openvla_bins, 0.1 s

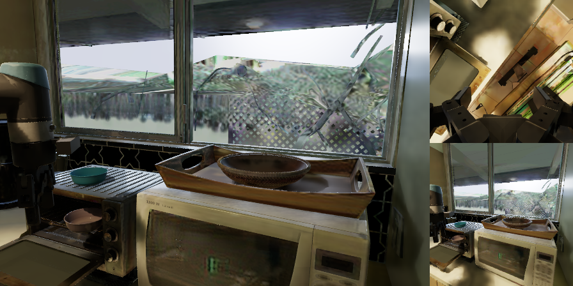R -364 147 594, 1 99 17, 26 16 -95, 85. Camera 546, 1 -99 -16

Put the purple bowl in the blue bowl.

127 130 141 139 141 126 255
